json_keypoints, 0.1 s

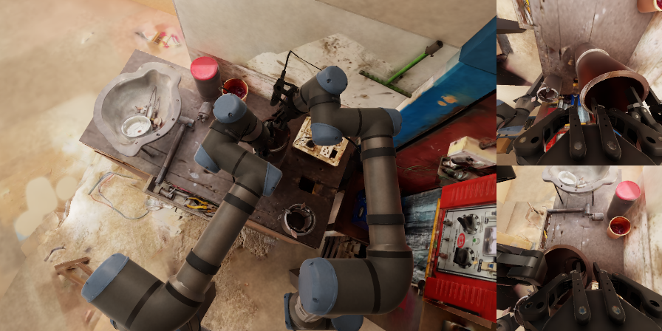R 679 -167 349, 12 40 -91, 91 -42 -7, 29. L 572 -138 354, -11 -40 -91, 90 -42 8, 30. Camera 291 -17 1248, 26 -4 -97, -15 -99 0
{"right": {"points": [665.1, -214.9, 458.3, 656.8, -156.6, 350.8, 701.3, -177.3, 347.5]}, "left": {"points": [584.7, -89.9, 462.8, 594.1, -148.4, 355.6, 549.2, -127.5, 351.7]}}

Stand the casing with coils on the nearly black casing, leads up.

{"right": {"points": [664.2, -214.1, 459.1, 654.2, -154.8, 351.9, 702.3, -177.2, 348.3]}, "left": {"points": [583.8, -88.3, 465.6, 592.8, -147.2, 358.6, 549.0, -126.7, 354.7]}}
